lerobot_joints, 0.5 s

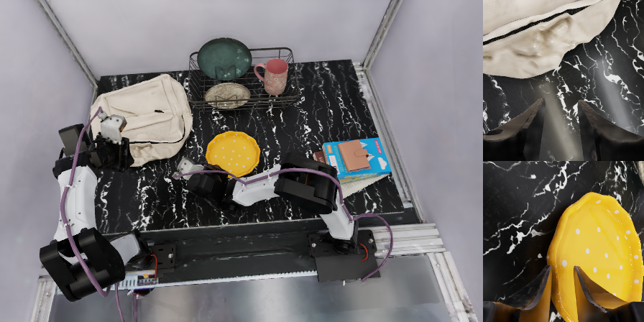R joints 70 117 64 13 45 -13, 271 78 44, 85 26 -46, 52 -58 63, 22. L joints 19 64 48 -37 27 30, 279 341 147, 67 -25 -70, -35 -94 0, 33. Camera -188 -5 932, 48 -1 -88, -7 -100 -2
{"right_j1.pos": 69.9, "right_j2.pos": 117.3, "right_j3.pos": 63.5, "right_j4.pos": 12.5, "right_j5.pos": 45.0, "right_j6.pos": -12.7, "right_grip.pos": 24, "left_j1.pos": 18.7, "left_j2.pos": 63.9, "left_j3.pos": 48.3, "left_j4.pos": -36.7, "left_j5.pos": 26.8, "left_j6.pos": 30.1, "left_grip.pos": 38}

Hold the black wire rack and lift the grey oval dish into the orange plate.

{"right_j1.pos": 70.1, "right_j2.pos": 118.4, "right_j3.pos": 62.7, "right_j4.pos": 9.7, "right_j5.pos": 44.9, "right_j6.pos": -11.9, "right_grip.pos": 25, "left_j1.pos": 18.7, "left_j2.pos": 63.9, "left_j3.pos": 48.3, "left_j4.pos": -36.7, "left_j5.pos": 26.8, "left_j6.pos": 30.1, "left_grip.pos": 38}
